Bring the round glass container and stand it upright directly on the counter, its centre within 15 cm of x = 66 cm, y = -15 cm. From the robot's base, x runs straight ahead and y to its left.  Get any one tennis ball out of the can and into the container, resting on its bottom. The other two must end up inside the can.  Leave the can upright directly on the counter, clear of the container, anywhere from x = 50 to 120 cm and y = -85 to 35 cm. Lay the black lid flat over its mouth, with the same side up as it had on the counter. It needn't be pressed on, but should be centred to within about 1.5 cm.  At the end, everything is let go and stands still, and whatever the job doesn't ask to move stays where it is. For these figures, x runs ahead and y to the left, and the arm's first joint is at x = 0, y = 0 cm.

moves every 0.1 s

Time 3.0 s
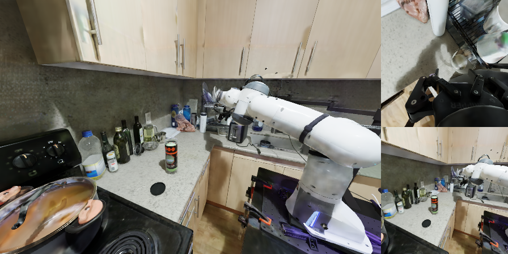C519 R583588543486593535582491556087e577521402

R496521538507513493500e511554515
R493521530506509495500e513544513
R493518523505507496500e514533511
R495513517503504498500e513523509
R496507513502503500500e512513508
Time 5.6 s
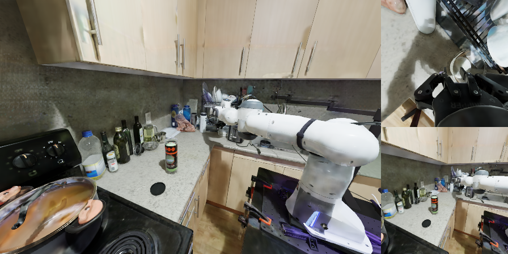C519 R581610552499592539587481546045e584542408

R500510506
R499510505
R500511504
R500510503e514496507
R501510503e514496507
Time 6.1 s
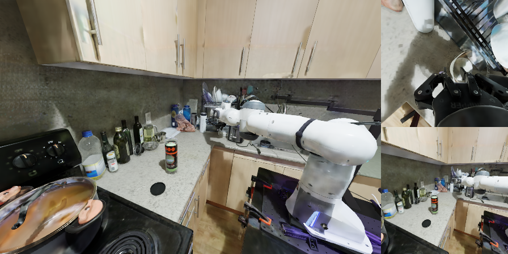C519 R581614554499592540587481546045e587543410

R498508503
R497504503
R497502503
R498500502
R498499501
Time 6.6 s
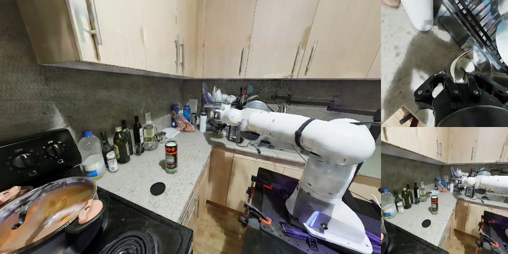C519 R581617555499592540587481546045e590544411

R498499500
R498499500
R498499500
hold
R499498500
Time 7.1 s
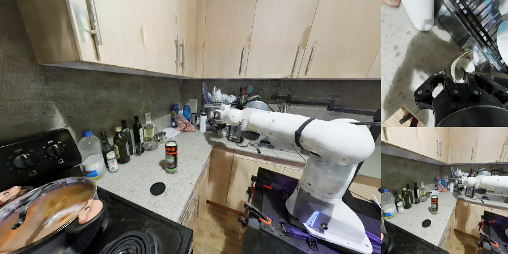C519 R581618555499592539587481546045e591544412

R499497500
R499498499
hold
R500501498
R501502498
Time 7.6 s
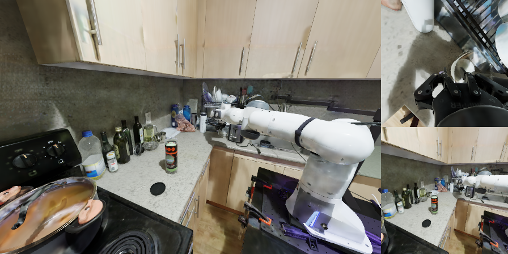C519 R581617555498592539587482547045e592543412

R501502498
R501502499
R501502499
R501501499499500499460
R501501499499500499460
R501501499499500500460
R500501499499500500468
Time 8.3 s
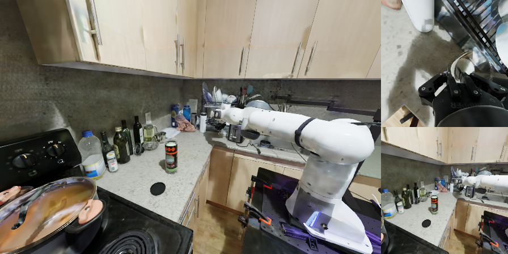C519 R581617555498592539587482547017e592543412

R500501499499500500478
R500501499500500500487
R500501499500500500495
R500501499500500500495
R500501499500500500495
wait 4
R495493498
R490484497
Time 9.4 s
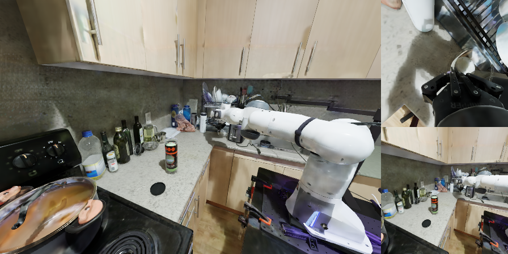C519 R581617555498592539586482547005e591542412

R480471492500499500495
R473458488500498500495
R470458477500495501495
R470463467500491501495
R473472459500489501495e444456461
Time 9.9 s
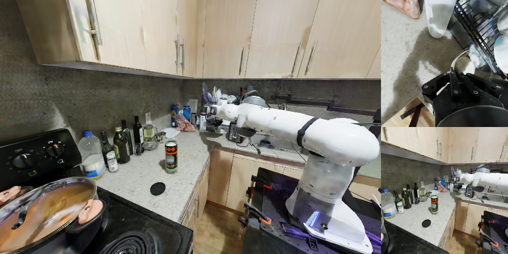C519 R570607550497592539583481552005e581537407

R483483465500491501495e457463468
R485491461500490502495
R487495459501489501495
R486496455501487501495
R487495462501489501495
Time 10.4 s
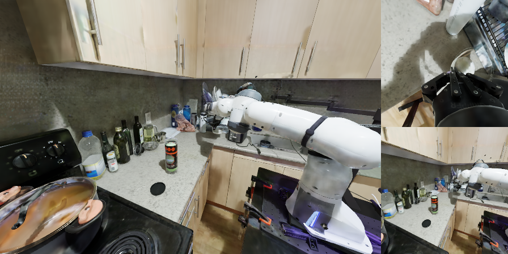C519 R563605537493593536575482563005e568528396

R484494460502488502495
R483493458502487503495
R481493455502486503495
R485493462502489503495
R484493460503489503495
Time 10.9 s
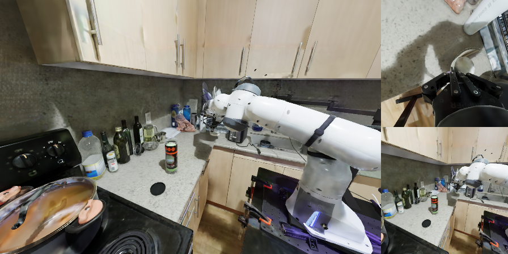C519 R556605523487593534565482574005e560521385

R483493459503487503495
R481493454503486503495
R485493462502489502495
R485493460502489502495
R484493459502488502495
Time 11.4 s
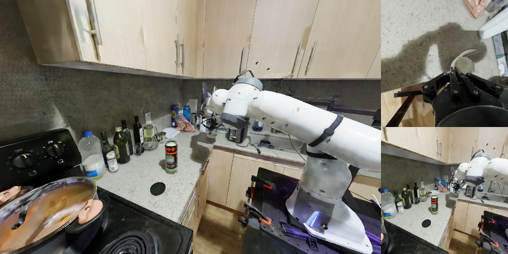C519 R549605510482593531553483583005e555515375

R482493456503486503495
R486493463503489503495
R485493461503488503495e497472470
R485493459503487502495e498471469
R483493455502486502495
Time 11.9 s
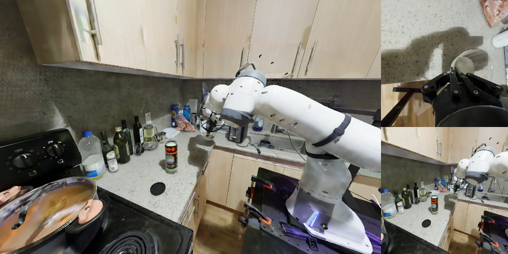C519 R542606496476593528539483591005e553510365

R488492463502489502495
R487491462502489502495
R487491461503488502495
R486491457503487502495
R490491465503490502495
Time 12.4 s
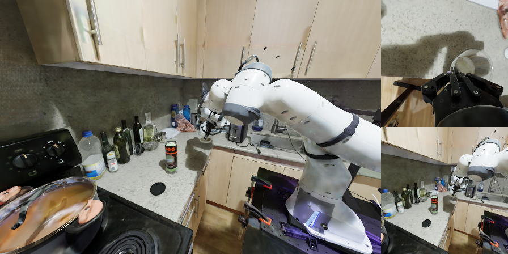C519 R534606482472593523525484596005e552505356

R489490463503489502495
R488490462503488502495
R486491458503487502495
R490491465503489502495
R489491464503489502495
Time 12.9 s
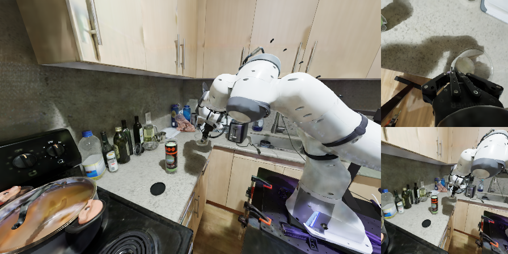C519 R527606469468593518510484598005e552500348

R489492462503488501495
R487492458503487501495
R491492466503490502495
R492499468503491502495
R494504471503492502495e507487484
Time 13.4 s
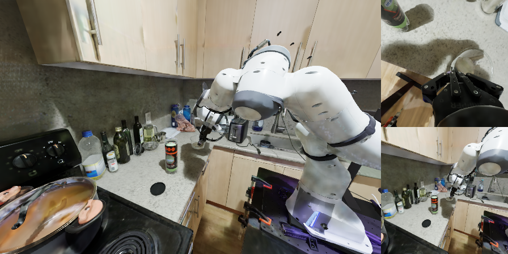C519 R520607456465593513496484599005e553497340

R495508474503492501495e505490486
R497507479503494501495
R499510485503496501495
R501511491503498501495
R503511495503499500495
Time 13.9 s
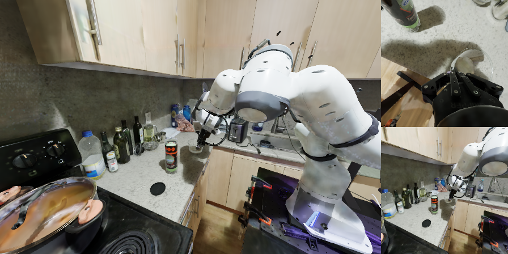C519 R517611448463592510490485598005e553497337

R504510497503499500495
R504509499504499500495
R505509502504500500495
R507510504504500499495
R508510505504500499495
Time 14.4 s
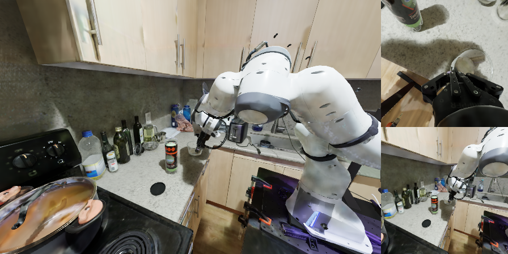C519 R516615446463592510489485598005e553498336

R508509506504500499495
R507506507504500499495
R506503507504501499495
R506501507504501499495
R505501507504501499495
R505501507504501499495
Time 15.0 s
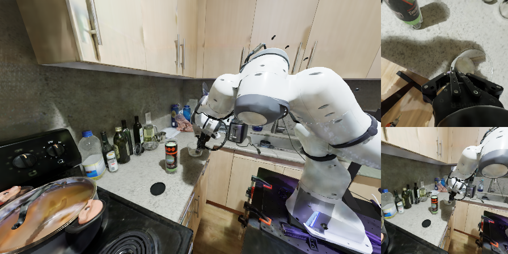C519 R517616446463592510489485598005e552499336

R505501507504501499495
R504500505
R503499503
R502498501
R501498500
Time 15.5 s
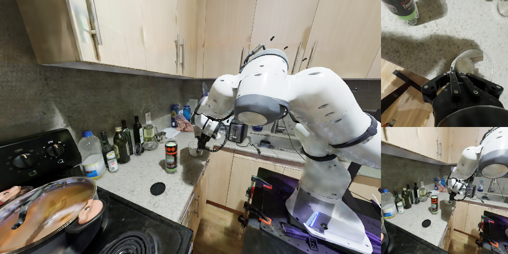C519 R518617448464592514490481598005e552499337

R500498499
R500498498
R499498498
R499498497
R500498498
R500499498
